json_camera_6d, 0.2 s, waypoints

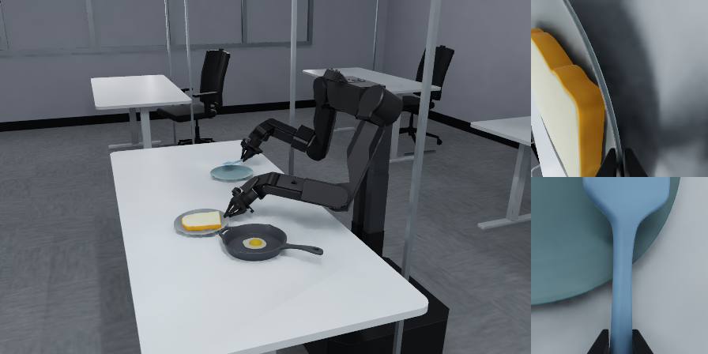R -111 -91 2440, -56 77 29, -68 -63 36, 13. L -147 148 1848, -74 67 -6, 56 67 49, 5. Camera 796, 0 -94 -34
{"right": {"position": [-0.111, -0.091, 2.440], "rotation": [-0.462, -0.005, -0.887, -0.684, -0.635, 0.360], "gripper": 0.013}, "left": {"position": [-0.147, 0.148, 1.848], "rotation": [-0.369, -0.328, 0.870, 0.564, 0.665, 0.490], "gripper": 0.005}}

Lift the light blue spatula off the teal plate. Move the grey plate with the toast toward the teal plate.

{"right": {"position": [-0.111, -0.106, 2.437], "rotation": [-0.462, -0.017, -0.887, -0.677, -0.640, 0.365], "gripper": 0.000}, "left": {"position": [-0.144, 0.154, 1.849], "rotation": [-0.371, -0.320, 0.872, 0.574, 0.659, 0.486], "gripper": 0.000}}
